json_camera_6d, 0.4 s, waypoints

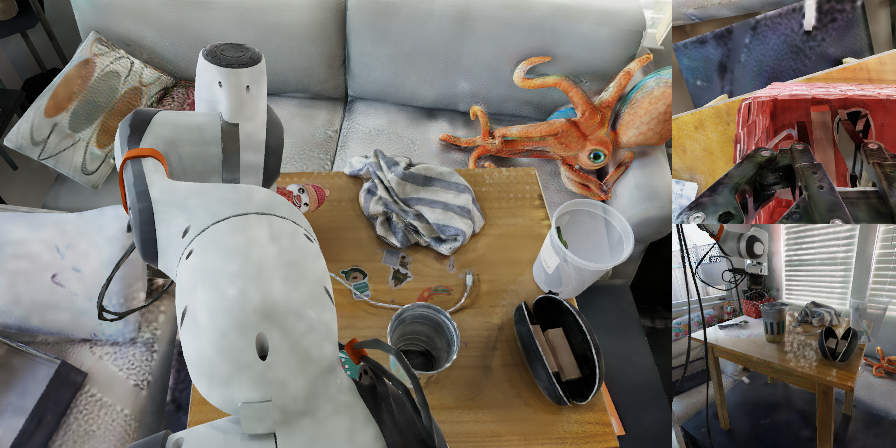R -178 11 887, -17 60 78, 26 -74 62, 28. Camera 800, 1 -54 -84
{"arm": {"position": [-0.178, 0.011, 0.887], "rotation": [-0.951, -0.308, 0.027, 0.257, -0.739, 0.623], "gripper": 0.028}}

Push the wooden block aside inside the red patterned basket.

{"arm": {"position": [-0.179, 0.020, 0.900], "rotation": [-0.980, -0.192, -0.049, 0.114, -0.752, 0.650], "gripper": 0.028}}
